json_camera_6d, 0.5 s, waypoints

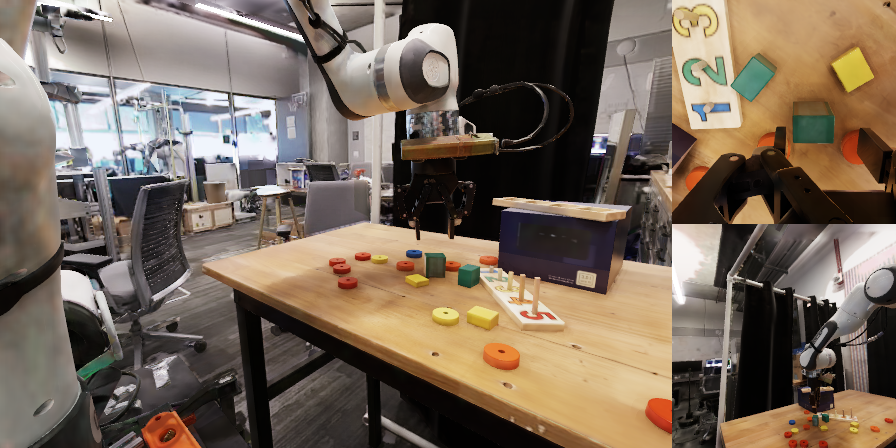R 182 20 615, 8 98 20, -98 4 17, 52. Camera 231, -3 -98 -20
{"arm": {"position": [0.182, 0.020, 0.615], "rotation": [-0.160, 0.208, -0.965, -0.984, 0.043, 0.172], "gripper": 0.052}}

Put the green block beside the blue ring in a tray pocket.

{"arm": {"position": [0.188, 0.032, 0.628], "rotation": [-0.142, 0.199, -0.970, -0.989, 0.002, 0.145], "gripper": 0.052}}
